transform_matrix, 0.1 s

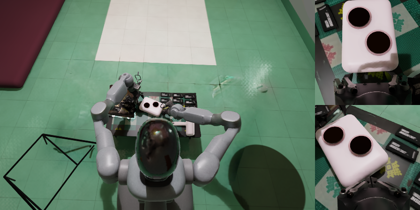R 535 -38 286, 39 33 -86, 57 -82 -6, 0. L 617 145 290, -9 -31 -94, -92 38 -4, 76. Camera -98 10 1577, 47 0 -88, 4 -100 2
right matrix: 0.722 0.571 0.390 0.535 0.469 -0.819 0.331 -0.038 0.508 -0.056 -0.859 0.286; gripper: 0.000
left matrix: -0.369 -0.925 -0.091 0.617 -0.870 0.379 -0.315 0.145 0.326 -0.037 -0.945 0.290; gripper: 0.076

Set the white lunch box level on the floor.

right matrix: 0.705 0.588 0.397 0.535 0.465 -0.806 0.367 -0.018 0.535 -0.074 -0.841 0.297
left matrix: -0.392 -0.914 -0.107 0.609 -0.848 0.404 -0.342 0.122 0.356 -0.043 -0.933 0.292; gripper: 0.075
